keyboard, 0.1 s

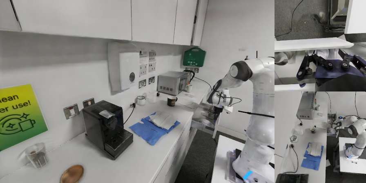R 777 675 918, 0 100 -3, -66 -2 -75, 88. Camera 590, 0 36 93, 100 1 0

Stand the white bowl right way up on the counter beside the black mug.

> a3 r1 w10 x1
